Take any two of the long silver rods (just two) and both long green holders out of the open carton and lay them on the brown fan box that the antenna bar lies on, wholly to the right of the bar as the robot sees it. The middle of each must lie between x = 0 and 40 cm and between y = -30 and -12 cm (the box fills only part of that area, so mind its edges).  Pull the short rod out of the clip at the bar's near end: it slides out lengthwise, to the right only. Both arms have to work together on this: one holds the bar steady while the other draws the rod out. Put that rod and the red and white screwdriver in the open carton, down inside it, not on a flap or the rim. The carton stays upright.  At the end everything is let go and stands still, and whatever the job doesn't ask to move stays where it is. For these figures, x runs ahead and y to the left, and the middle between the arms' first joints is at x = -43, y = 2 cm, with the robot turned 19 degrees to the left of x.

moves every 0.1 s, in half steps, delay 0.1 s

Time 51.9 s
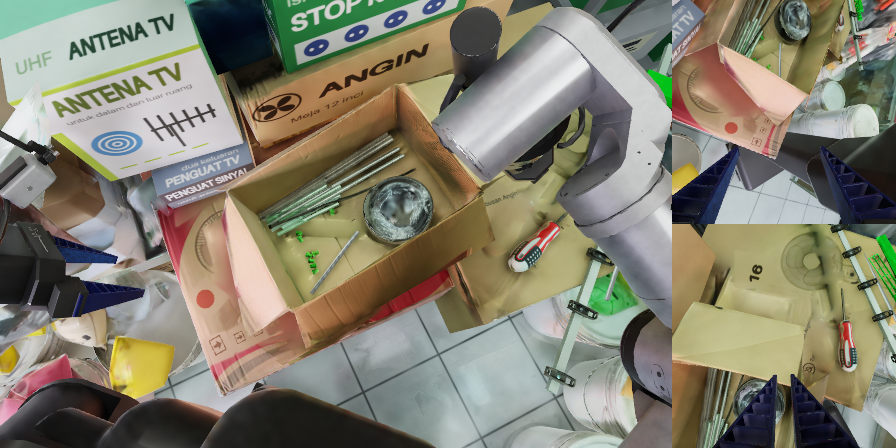C574 R555636316533588534567503426016e572584245 L440626272563577509568451445084e367589215

R369516506514514511500
R375538504514514511500
R381566503512514512500
R390580504511512510500e443526525
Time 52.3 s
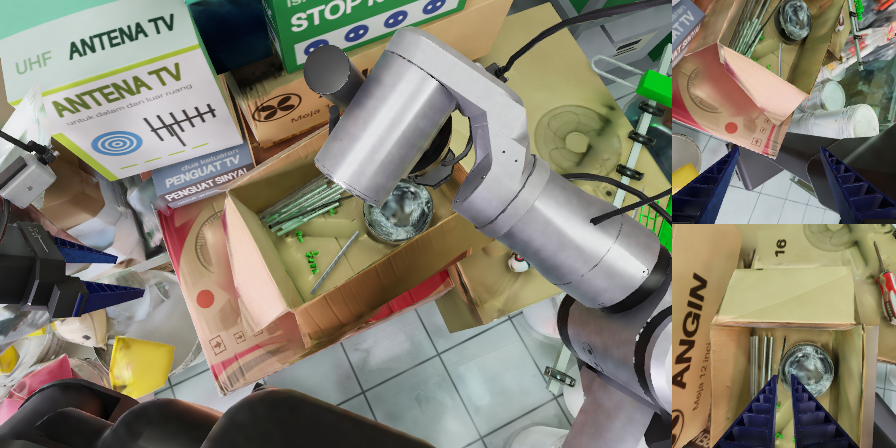C574 R528640318529587539556518419016e558584252 L440626272563577509568451445084e367589215

R411602507508510507500e446538522
R428610515506506504500
R452626520
R469630523
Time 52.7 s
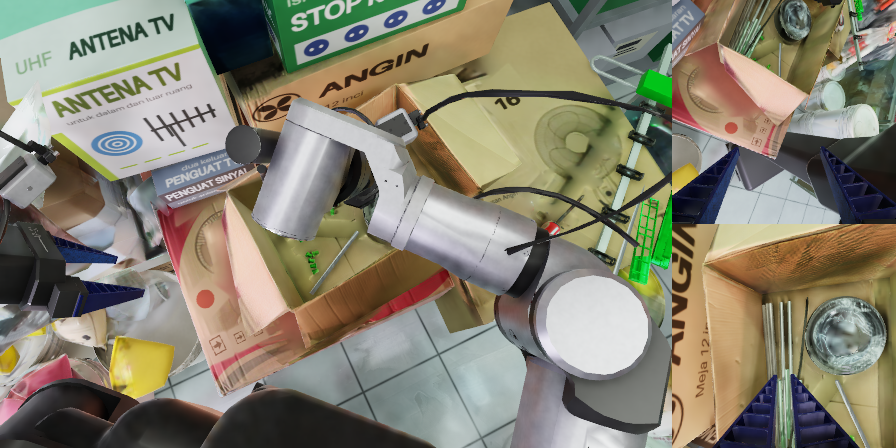C574 R510661321527586543550526417016e547593256 L440626272563577509568451445084e367589215

R485608520
R489582514
R497540508
R500512500
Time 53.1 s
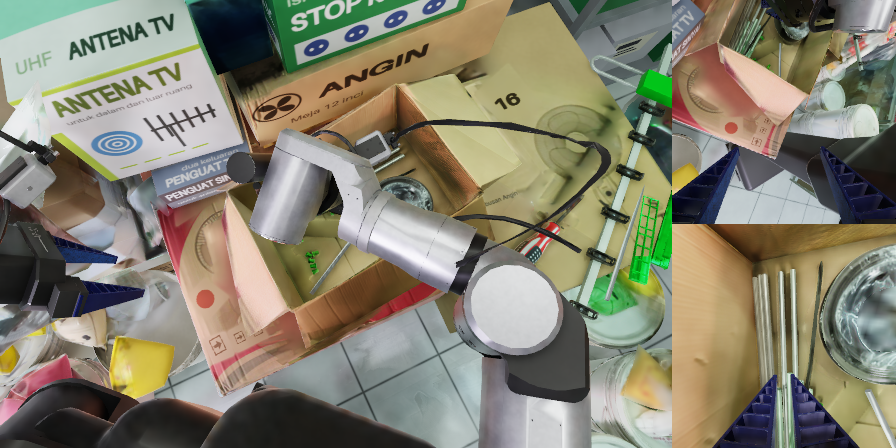C574 R505680325527586543549526417016e540604258 L440626272563577509568451445084e367589215

hold
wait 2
R506512508501502502500
R509524516
R511532515
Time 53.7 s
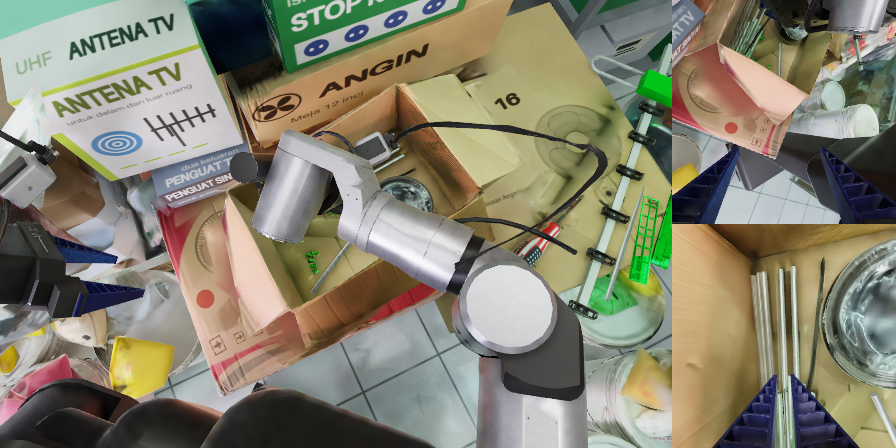C574 R506682326527586543549526417016e539606258 L440626272563577509568451445084e367589215

R510530513
R509526511
R508520507
R504514505
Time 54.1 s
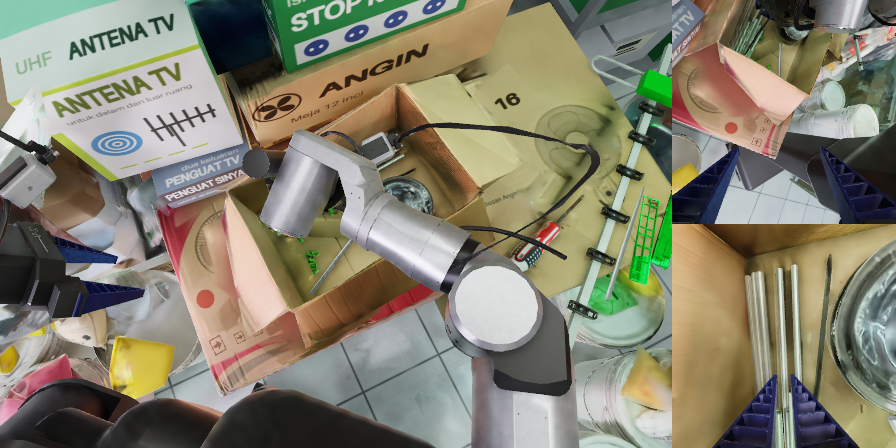C574 R508688329527586543548526417016e538609258 L440626272563577509568451445084e367589215

R503510503
R503508501500500500485
R503506501500500500485
R500504500
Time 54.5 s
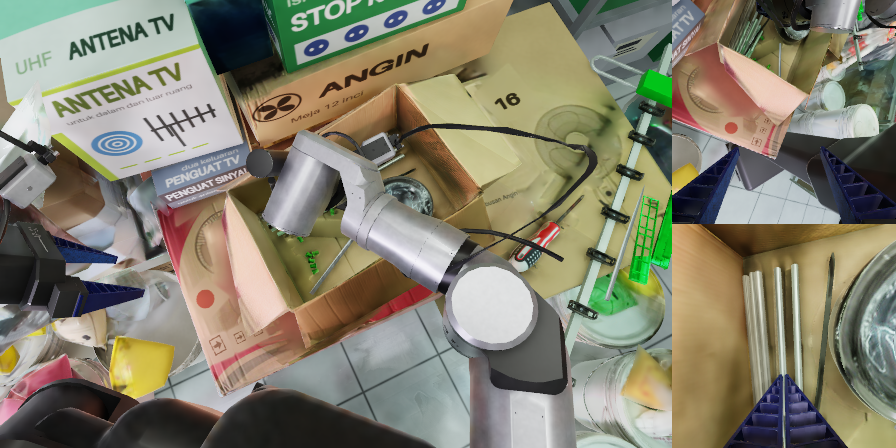C574 R508689329527586543548526417002e538610258 L440626272563577509568451445084e367589215

R500504500
R502504499
R502504499
R500504500
R500504500
R502504499
R502504499
R500504500500500500514
R500502500500500500514
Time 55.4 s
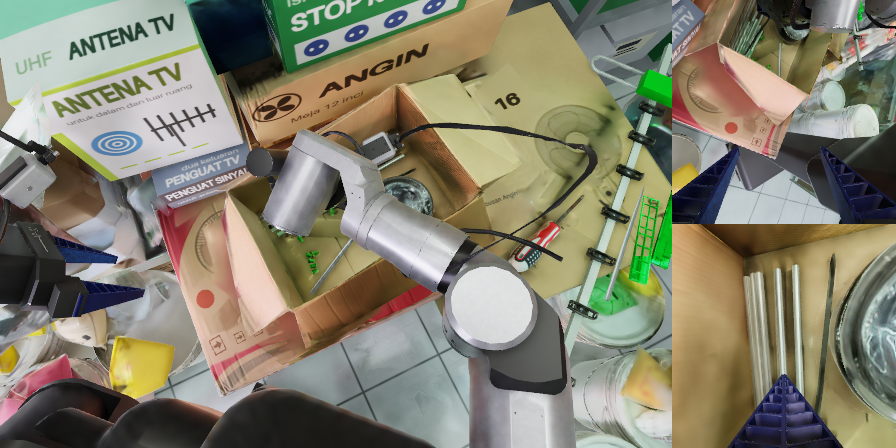C574 R508689330527586543548526417002e538610258 L440626272563577509568451445084e367589215

R501504497497500499511
R499506498
R500506500
R500508500
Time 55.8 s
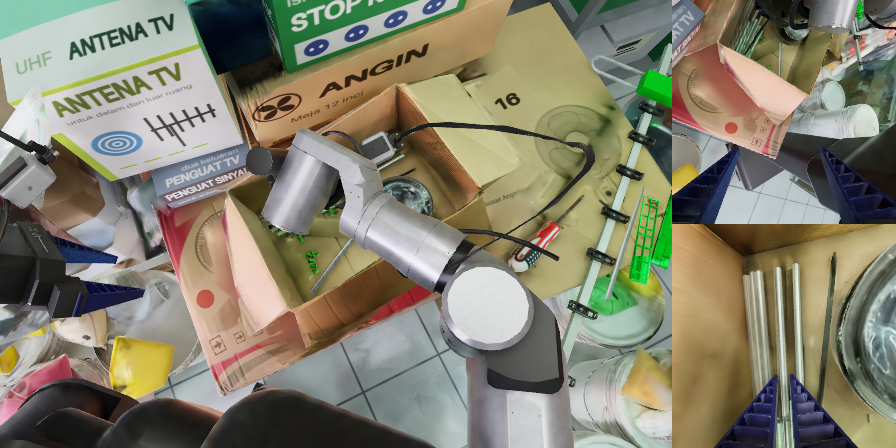C574 R508690330527586542548526416014e537610258 L440626272563577509568451445084e367589215

R500506500
R501506497
R501504497
R501504497
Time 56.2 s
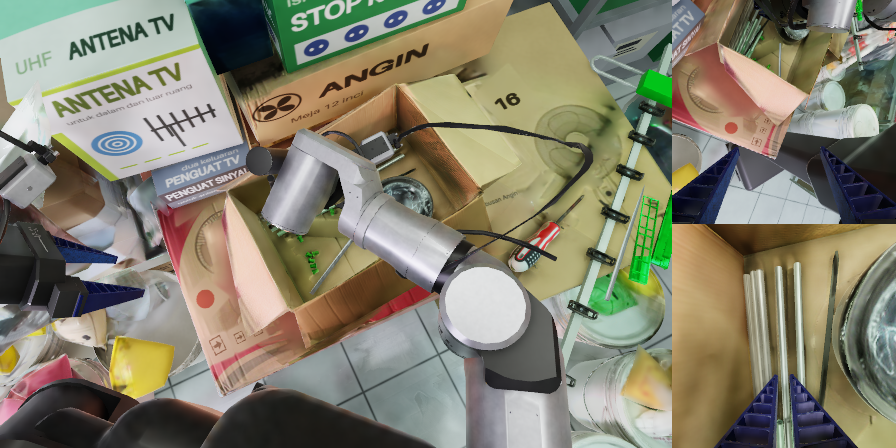C574 R508690330527586543549526416014e537611258 L440626272563577509568451445084e367589215

R501504497
R501504497
R501504497
R501504497
R501506497500500500487
R501508497500500500487
R501506497500500500495
R501506497
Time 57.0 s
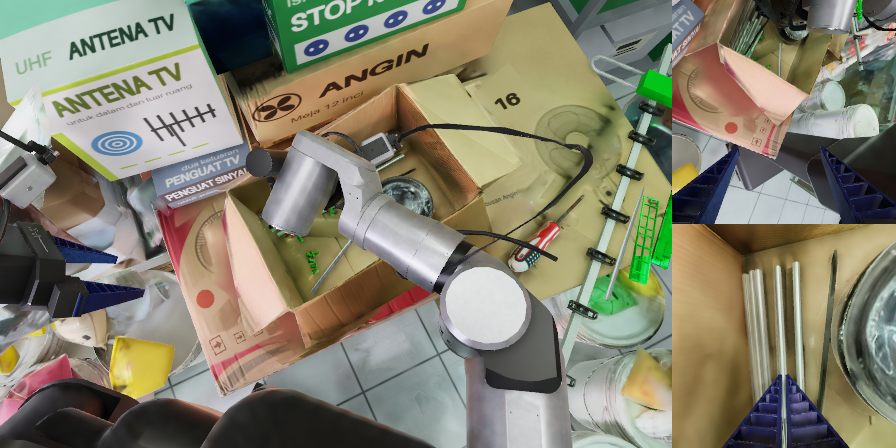C574 R508690330527586543548526417006e537611258 L440626272563577509568451445084e367589215

R501506497
R501506497
R501506497
R502506499
R501506497
R501506497
R501488497507498492496
R499470498516498486496
R497442497525496478496
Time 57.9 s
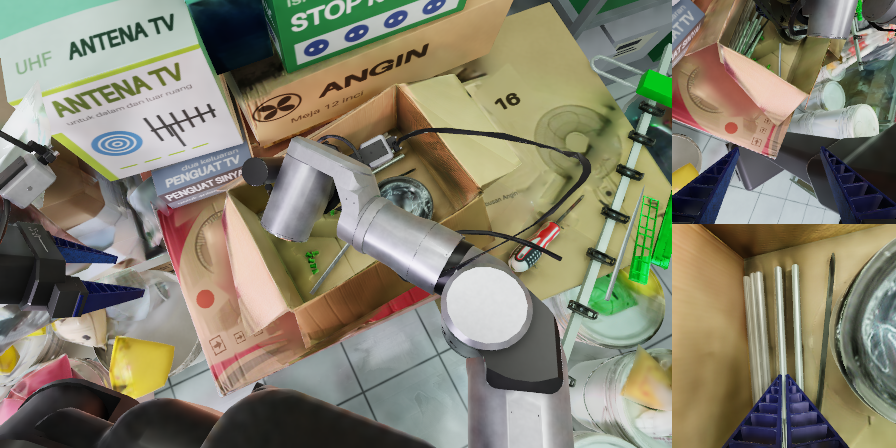C574 R508689330530583546549528418006e537610258 L440626272563577509568451445084e367589215

R495426498533494470496
R492414497535492467496
R491408495535490467496
R518410511528492474496
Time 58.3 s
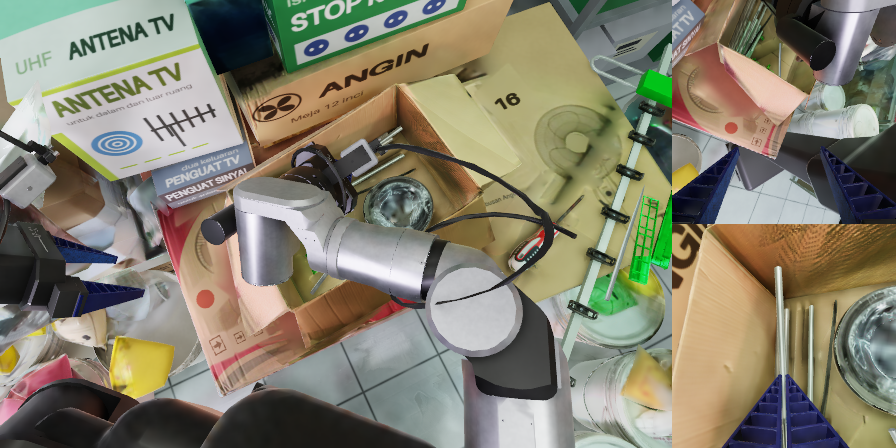C574 R508673329544562565558536427006e535603258 L440626272563577509568451445084e367589215

R543414527518494481496
R573418540509500491496
R578426542500500500496
R577414525485502511496
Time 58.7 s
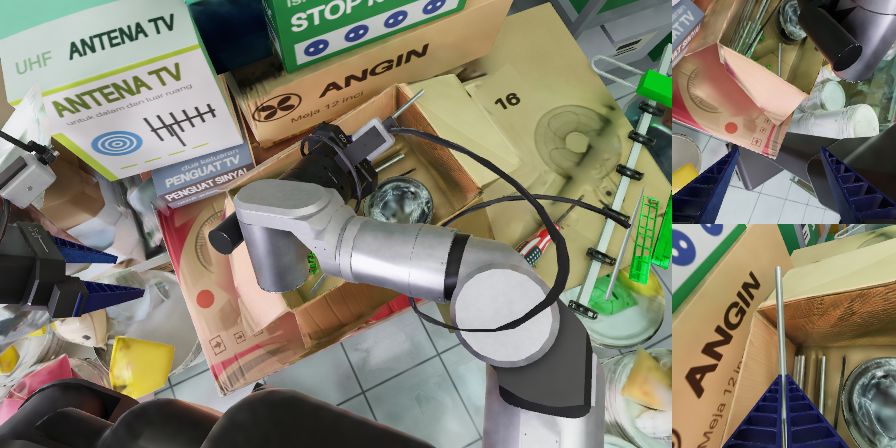C574 R518656335547550572564536433006e540594257 L440626272563577509568451445084e367589215

R570400506475504518496e578452478
R563388480465504525496e573452472
R563398454455506531496
R584420453462498522496
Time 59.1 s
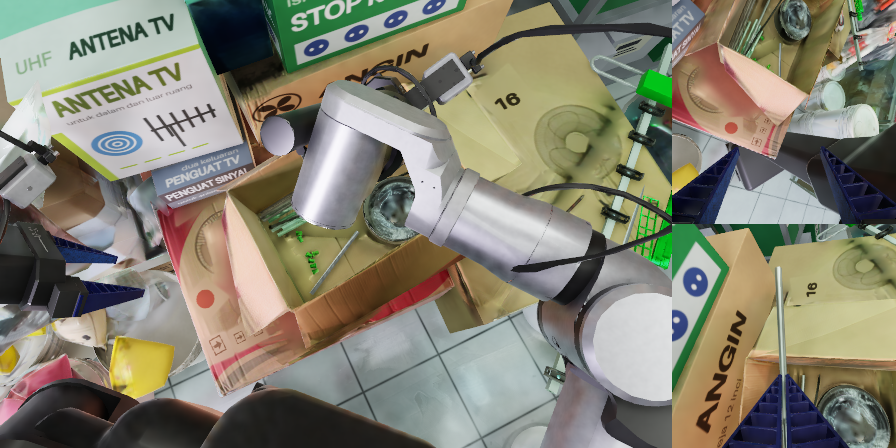C574 R533638333541572557559527424006e556584252 L440626272563577509568451445084e367589215

R611450454467492510496
R627488451471488498496
R630504457479484492496
R630516457481482491496
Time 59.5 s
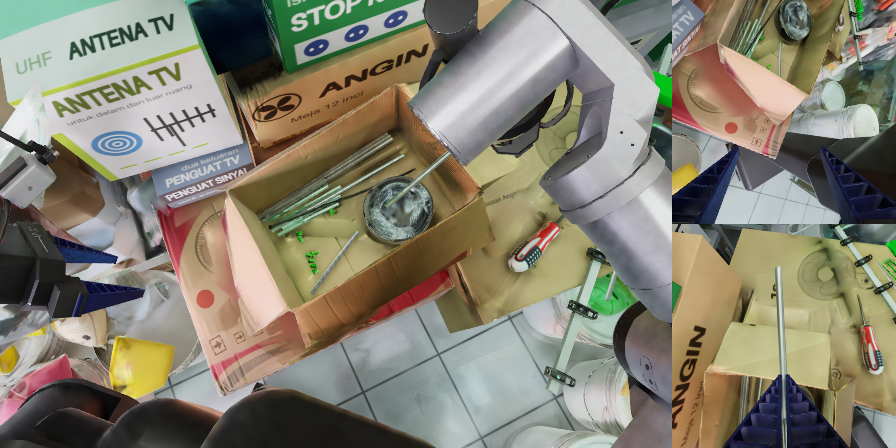C574 R557629323534585541564511424006e569579245 L440626272563577509568451445084e367589215

R630516457481482491496
R628516458481482491496
R630514457481482491496
R630514457481484491496
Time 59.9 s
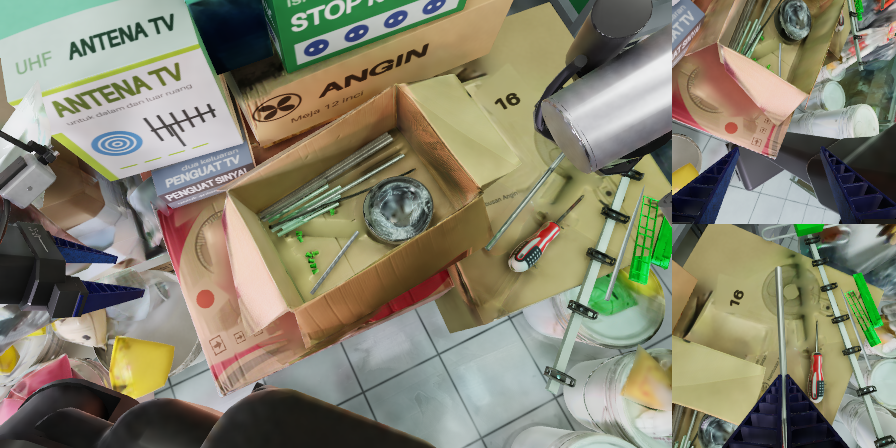C574 R584632314535588533575495434006e583581235 L440626272563577509568451445084e367589215

R630514457481484491496
R631518459482484490496
R633522460482484490496
R619550473484486494496
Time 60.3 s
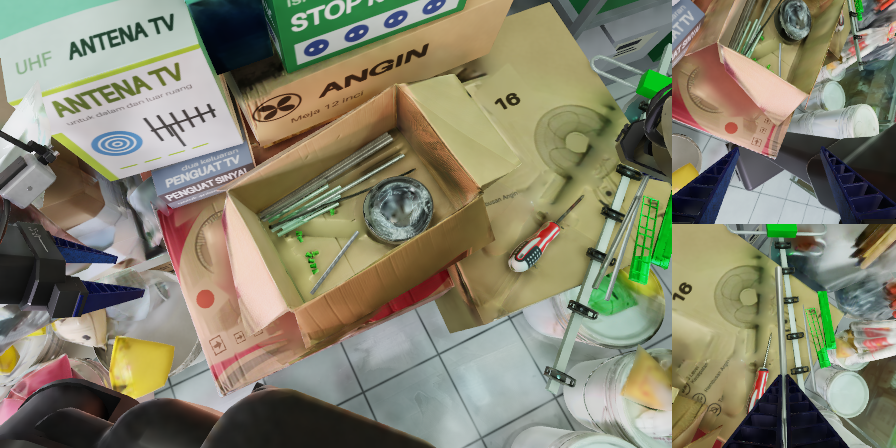C574 R611635306537589526583481447006e590583229 L440626272563577509568451445084e367589215

R610576486487490495496
R582606502492496497496
R555622519497500499496
R540630526
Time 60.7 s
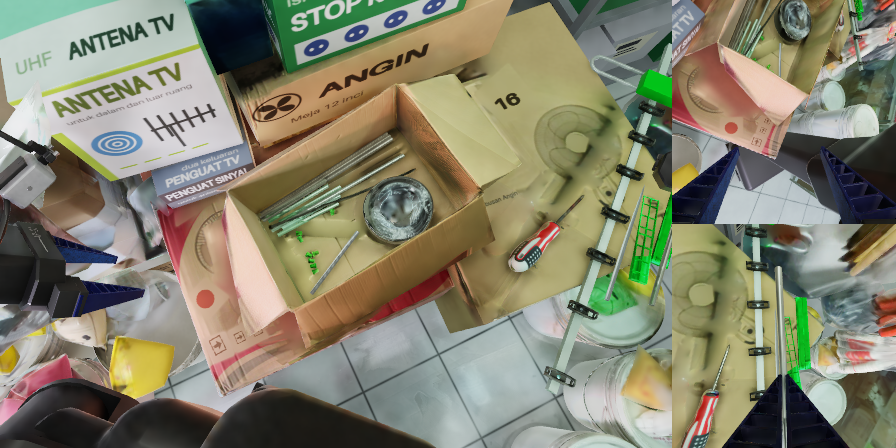C574 R631652305539589523585475454006e591591230 L440626272563577509568451445084e367589215

R538630527
R531606519
R525578513
R514536507
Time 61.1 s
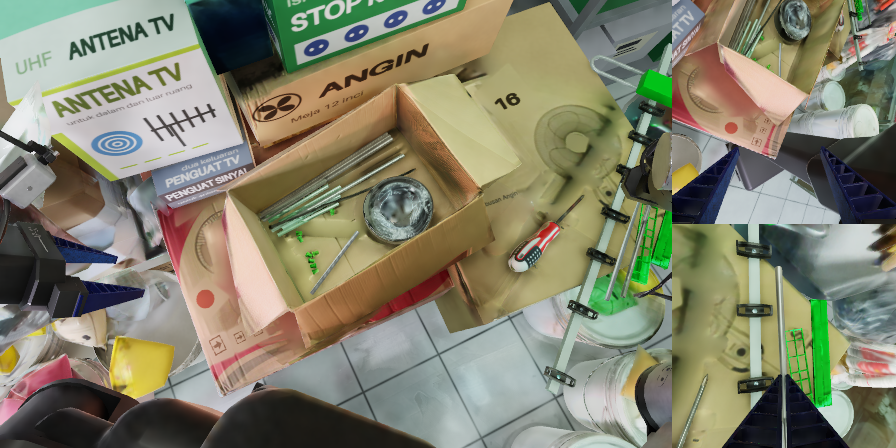C574 R637676311539589522586474455006e586604238 L440626272563577509568451445084e367589215

R504510500
hold
hold
R497500503
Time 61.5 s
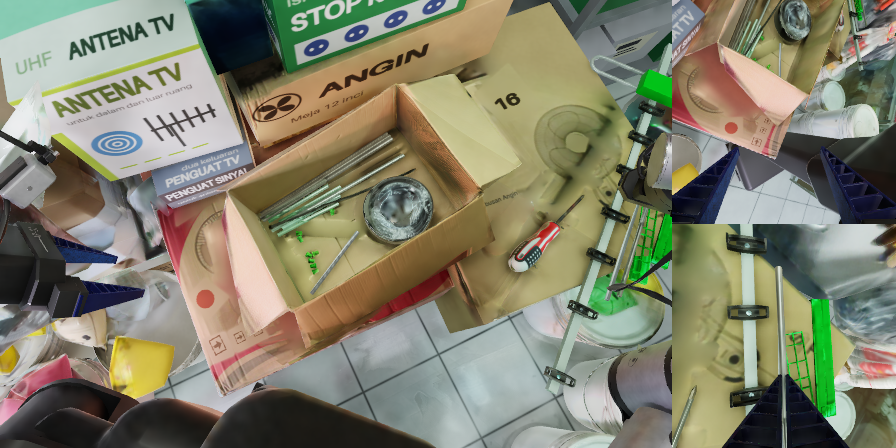C574 R639679311539589522585474454006e582607241 L440626272563577509568451445084e367589215

hold
hold
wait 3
R500518500
R498538501500502500496
